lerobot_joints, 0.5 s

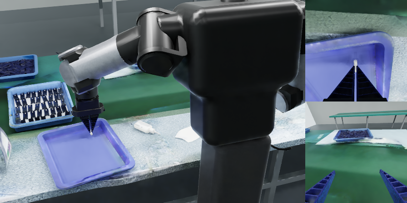R joints -10 -13 5 -90 -18 17 -95, 541 -212 139, 95 15 -27, 15 -99 -3, 103. L joints -41 54 -42 -67 66 74 74, 381 362 35, 0 -1 -100, 0 -100 1, 6. Camera -875 506 888, 82 -26 -50, -30 -95 0
{"right_j1.pos": -9.6, "right_j2.pos": -12.5, "right_j3.pos": 5.0, "right_j4.pos": -90.0, "right_j5.pos": -18.4, "right_j6.pos": 16.6, "right_j7.pos": -94.5, "right_grip.pos": 100, "left_j1.pos": -41.5, "left_j2.pos": 54.1, "left_j3.pos": -42.4, "left_j4.pos": -67.2, "left_j5.pos": 66.3, "left_j6.pos": 74.1, "left_j7.pos": 73.8, "left_grip.pos": 6}

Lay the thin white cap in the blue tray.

{"right_j1.pos": -9.6, "right_j2.pos": -12.5, "right_j3.pos": 5.0, "right_j4.pos": -90.0, "right_j5.pos": -18.4, "right_j6.pos": 16.6, "right_j7.pos": -94.5, "right_grip.pos": 100, "left_j1.pos": -41.9, "left_j2.pos": 52.0, "left_j3.pos": -43.0, "left_j4.pos": -62.9, "left_j5.pos": 65.9, "left_j6.pos": 72.4, "left_j7.pos": 75.9, "left_grip.pos": 29}
